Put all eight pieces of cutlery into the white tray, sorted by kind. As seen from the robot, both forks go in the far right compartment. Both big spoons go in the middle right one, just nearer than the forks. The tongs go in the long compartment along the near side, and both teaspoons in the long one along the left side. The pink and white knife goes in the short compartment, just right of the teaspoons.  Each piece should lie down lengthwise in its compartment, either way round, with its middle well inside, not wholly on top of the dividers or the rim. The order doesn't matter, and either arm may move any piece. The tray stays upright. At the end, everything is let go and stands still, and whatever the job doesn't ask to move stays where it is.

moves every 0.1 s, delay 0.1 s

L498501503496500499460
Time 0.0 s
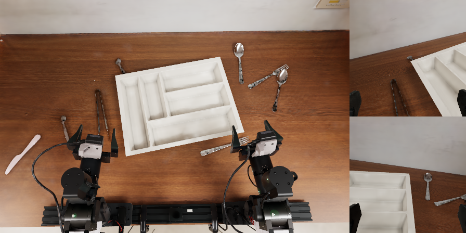C569 R556671309485507599598491515094 L441677309502513599598521495094

L496501507492499498460
L494499513487499495461
L493490517485499494480
L493489520484498492490
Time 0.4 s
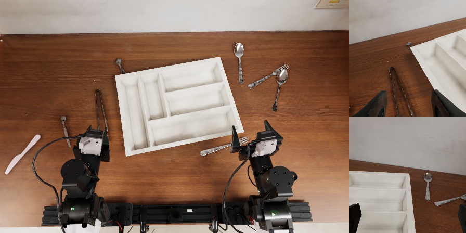C569 R556671309485507599598491515094 L440682311501526597598519494044

L493492521483498491500
L493496520482497491500
L492496521483496491500
L493496521484495492500
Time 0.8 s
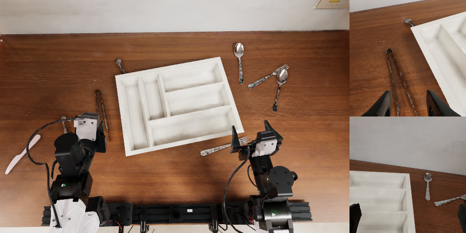C569 R556671309485507599598491515094 L436685317500553585599510494035

L492496521484494492500
L491499521483493493500
L489498523484492494500
L488500523483491495500
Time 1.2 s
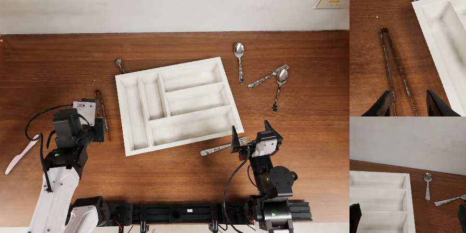C569 R556671309485507599598491515094 L435690321502574567600501496035

L487501522483490496500
L486502522483489497500
L485503522483489498500
L488499517490491500500
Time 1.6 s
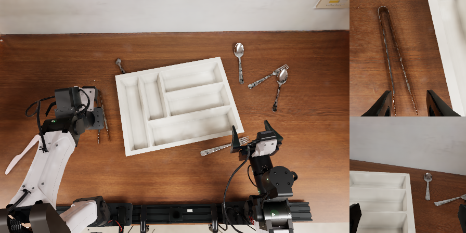C569 R556671309485507599598491515094 L433694326502589545600496503035

L489499517492491500500
L490499515491492501500
L490501517490492500500
L492499513495494501500
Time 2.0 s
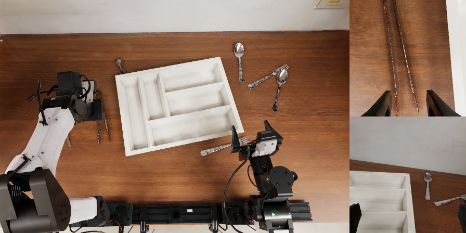C569 R556671309485507599598491515094 L431697329500595530599496510035

L493498512497494501500
L493498511496494501500
L493500512494494501500
L493501512493494501500
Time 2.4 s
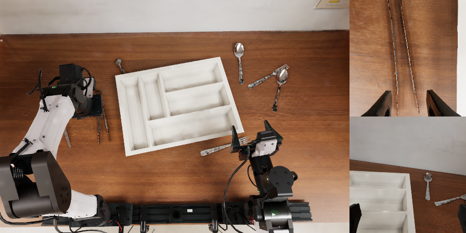C569 R556671309485507599598491515094 L430699330500598522599497514035

L493500512494494502500
L494499511497495502500
L495497509500496502500
L496496507501497502500
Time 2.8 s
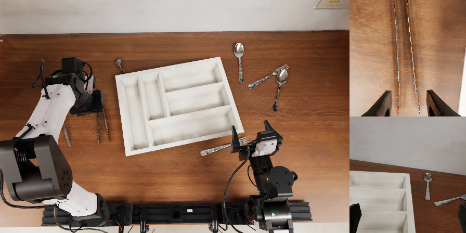C569 R556671309485507599598491515094 L429700332499599514598499518035

L496495507
L496496506
L496496506
L498497504
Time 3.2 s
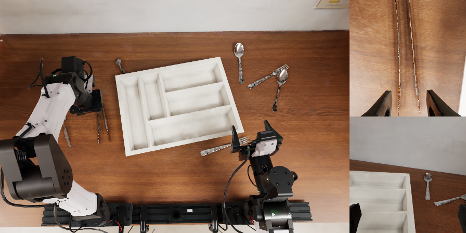C569 R556671309485507599598491515094 L428700333498599514598499519035

L499498503
hold
hold
hold
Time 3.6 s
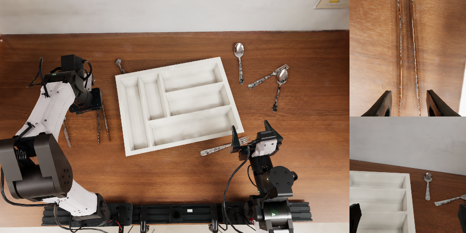C569 R556671309485507599598491515094 L427699333497599514598500521035

hold
L499513507500499500520
L497526514500498500520
L496535518500497500509
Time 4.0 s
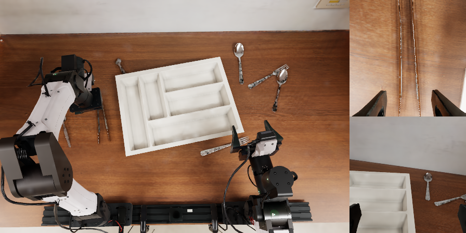C569 R556671309485507599598491515094 L427701335497599515598500521049

L497526510499497499500
L498522503
L499520501
L500523498
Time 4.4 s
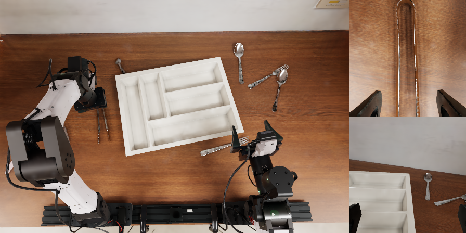C569 R556671309485507599598491515094 L426709340496599515597500523054

L501526491497500499500
L502524490497500499500
L502520491
L501518492
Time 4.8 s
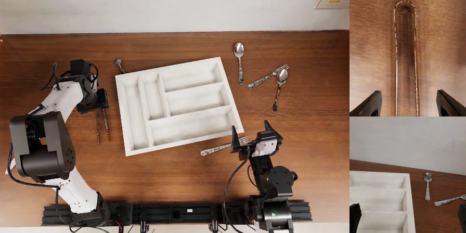C569 R556671309485507599598491515094 L426715341496599516597500524054

L501517491
L501517491
L501517491
L501515491
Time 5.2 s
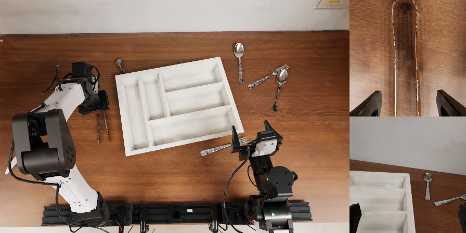C569 R556671309485507599598491515094 L426718341496599516597500524054

L501512491
L501509491
L501508492
L501508492
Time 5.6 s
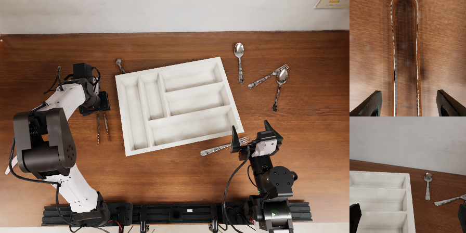C569 R556671309485507599598491515094 L426719340496599516597500524054

L501508492
L501506493
L500504496
L500502499
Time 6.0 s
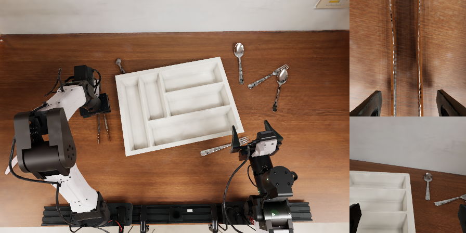C569 R556671309485507599598491515094 L427721339496599514597500524054

hold
hold
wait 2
L500500500500500500460
L500500500500500500460
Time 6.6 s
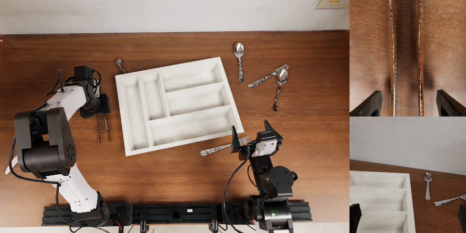C569 R556671309485507599598491515094 L427721338497599514597500524044

L500500500500500500468
L500500500500500500485
L500499500500500500487
L500500500500500500487
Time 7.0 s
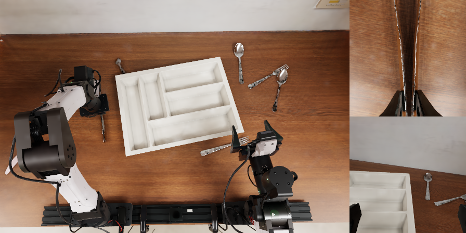C569 R556671309485507599598491515094 L427721338496599514597500524014

L500500500500500500487
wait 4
R501500507498500500460 L499487508503500501490
R502501514495500500460 L497474516507501501490
R502502514494500500461 L497471518508501502490
R502497519493500500478 L500457518507507502490
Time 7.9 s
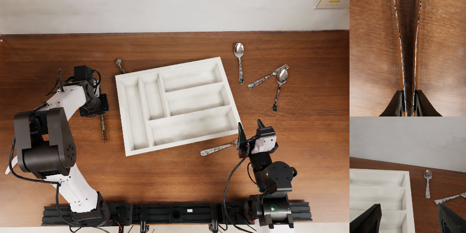C569 R557674312486512598599492515050 L427721339496599514597500524014

R502486527495500501490 L502445514506513502490
R503485530495500501500 L503440515507516502490
R504489532494500501500 L512440515509519502490
R504488534493500501500 L523444510507521502490
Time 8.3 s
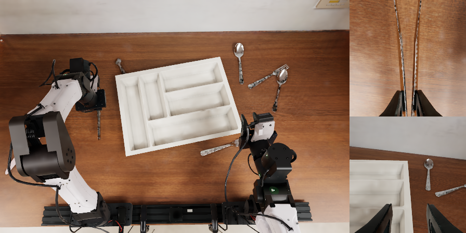C569 R558677319486523596599494515034 L426713339497599512599501516014

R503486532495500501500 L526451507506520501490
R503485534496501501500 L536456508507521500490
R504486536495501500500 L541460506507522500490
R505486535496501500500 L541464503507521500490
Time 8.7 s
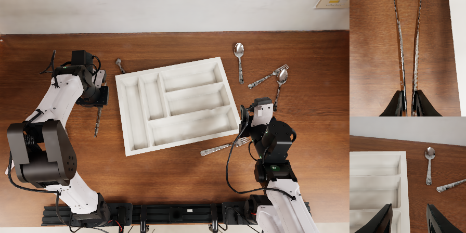C569 R559680328487536592599497515034 L432703339498599512600502499014

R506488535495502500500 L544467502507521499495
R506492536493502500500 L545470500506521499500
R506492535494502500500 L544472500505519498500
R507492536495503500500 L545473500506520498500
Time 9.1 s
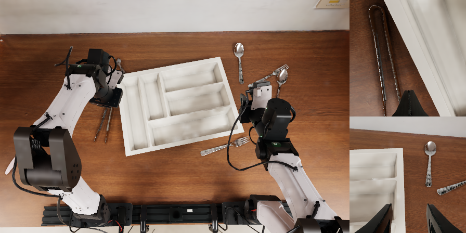C569 R560681340487548587599499515034 L446699337501599512597502475000

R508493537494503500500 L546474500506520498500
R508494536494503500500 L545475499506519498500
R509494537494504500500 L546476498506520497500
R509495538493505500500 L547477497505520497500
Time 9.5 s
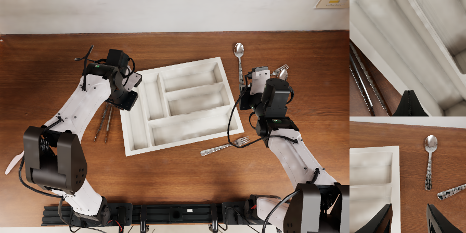C569 R561683349488558581599501514034 L459697335503599511590502457000

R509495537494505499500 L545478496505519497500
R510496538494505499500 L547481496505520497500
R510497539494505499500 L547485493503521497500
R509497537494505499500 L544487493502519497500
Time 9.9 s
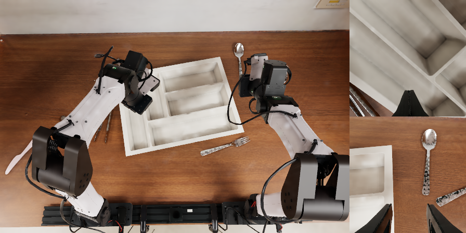C569 R562686359490567573599503511034 L472695333506599511581502441000

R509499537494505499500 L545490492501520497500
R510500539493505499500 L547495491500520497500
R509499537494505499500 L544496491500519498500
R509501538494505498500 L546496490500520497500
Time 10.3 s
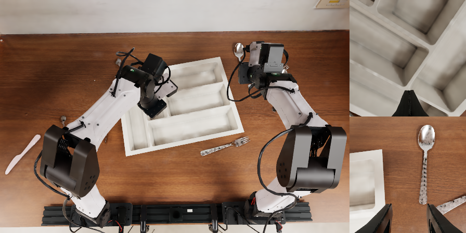C569 R564689369492576565600504508034 L484695330509599510568501426000

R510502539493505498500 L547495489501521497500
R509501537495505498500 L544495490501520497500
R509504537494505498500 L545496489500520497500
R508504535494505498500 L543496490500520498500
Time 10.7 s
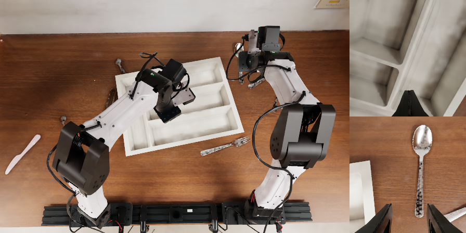C569 R565692378494582557600504505034 L495696326510599507554501416000

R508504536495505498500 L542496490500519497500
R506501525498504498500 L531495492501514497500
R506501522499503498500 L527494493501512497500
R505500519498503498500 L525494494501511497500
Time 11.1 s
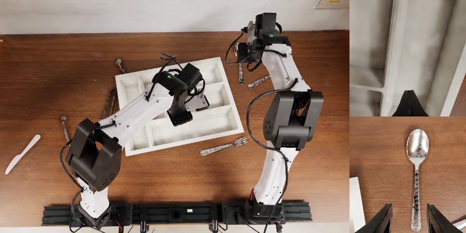C569 R567696387497588548600503502034 L506698323512599505538500408000

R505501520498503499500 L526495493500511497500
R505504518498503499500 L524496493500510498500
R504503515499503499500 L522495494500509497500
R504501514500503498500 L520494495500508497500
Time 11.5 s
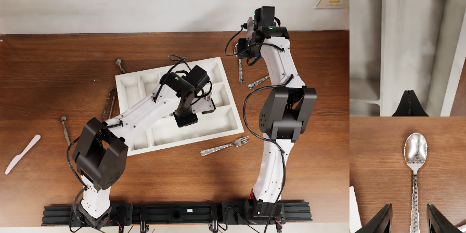C569 R568697391497590544600503500034 L511698322512599504531500405000

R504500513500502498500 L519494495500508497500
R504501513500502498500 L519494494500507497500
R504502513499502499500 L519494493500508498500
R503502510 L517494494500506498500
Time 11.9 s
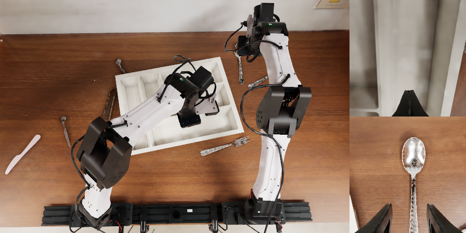C569 R568698393498591542600502499034 L514699322513599503526500404000

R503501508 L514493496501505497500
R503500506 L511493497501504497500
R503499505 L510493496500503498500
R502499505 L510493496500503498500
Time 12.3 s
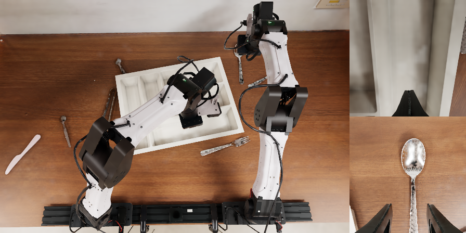C569 R568699395498591541600502499034 L515699321512599503523500403000

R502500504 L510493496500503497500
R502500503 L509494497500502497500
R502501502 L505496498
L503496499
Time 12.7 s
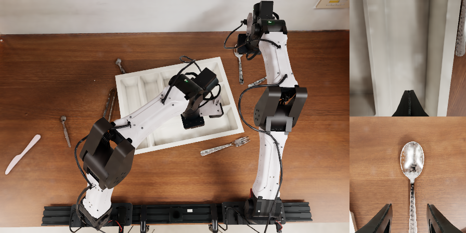C569 R569698396499591542600502498034 L517698320514599502521499402000

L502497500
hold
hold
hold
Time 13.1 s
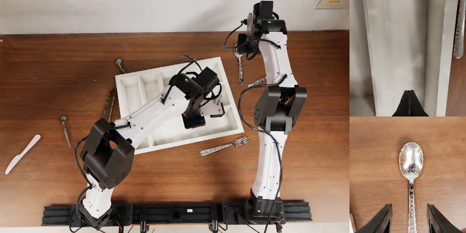C569 R569699396500591542600501498034 L518698320515599502521499402000

hold
L489500502500496501534
L479500504501492501534
L465500506500486501520
L453497509501481501500
L453491513503480500500
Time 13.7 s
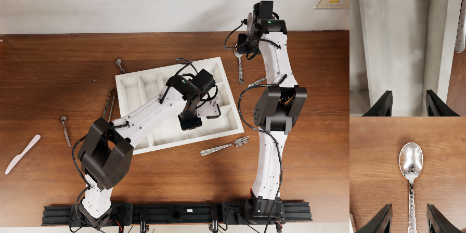C569 R569698396500591542600501498034 L513700320513599501526497404034

L453490512504479501500
L451493511504478501500
L452495510503479502500
L450495510503478502500
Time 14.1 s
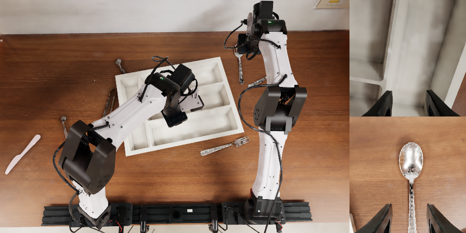C569 R569698396500591542600501498034 L500698323514599504544497410034

L450495510504478502500
L452495509504479502500
L450495510504479502500
L449496509504479501500
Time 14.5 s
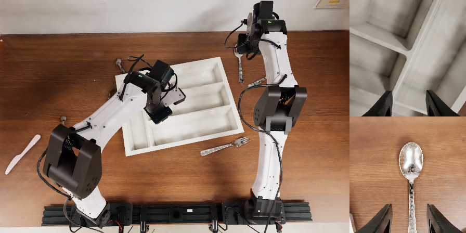C569 R569698396500591542600501498034 L487698326512599507560498420034

L451497508503479501500
L450497507503479502500
L450497507503479501500
L452497506504480501500
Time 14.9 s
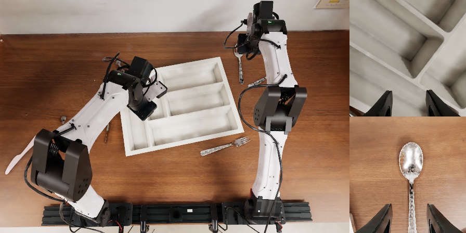C569 R569698396500591542600501498034 L474697330511599511575499434034

R501511501 L451498506504479501500
R502523502 L451498506504479501500
R503531501 L452499505503480501500
R503538496496499500500 L452500504503480501500
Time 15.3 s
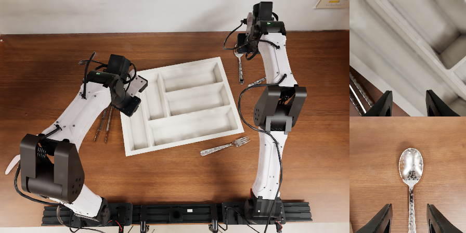C569 R569701398500590544600501498034 L460697333510598515586499449034

R503538497497499500500 L453500503503480501500
R503538496496499500500 L455500502503481501500
R502531494496499500500 L467499500503485501500
R501527494497498500500 L472501499502487501500
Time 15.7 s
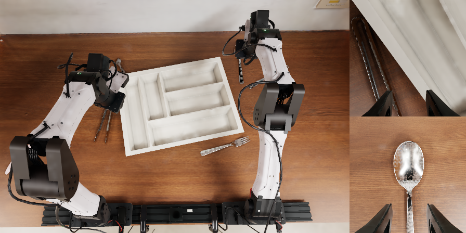C569 R570709398500590544600501497034 L449698336508598518593499464034

R501523495 L474502498502488501500
R501522495 L473503498502488501500
R501521494 L476504497501489501500
R500520494497499500500 L480504497501491501500
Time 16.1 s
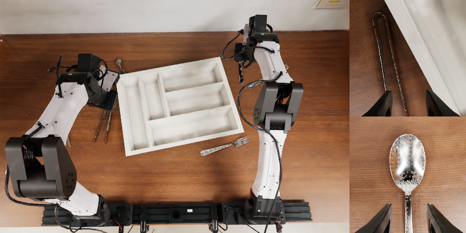C569 R570714398500590543600501497034 L442699337506598521596499473034

R500520494497499500500 L482505496501492501500
R500519494 L483506495500492501500
R500518494 L483506495500492500500
R500518494 L483505496500492500500
